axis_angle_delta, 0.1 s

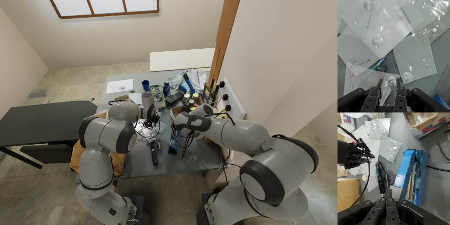R 444 -53 223, 24 46 -85, -7 -87 -49, 0. L 566 127 100, -1 0 -100, 58 -81 0, 26. Camera -114 -21 1082, 64 1 -77, -2 -100 -3

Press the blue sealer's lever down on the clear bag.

right position: 0.0 0.0 0.0; gripper: 0.0
left position: -1.3 -1.4 0.4; rotation: 0.02 -0.04 1.00 9.5; gripper: 0.0
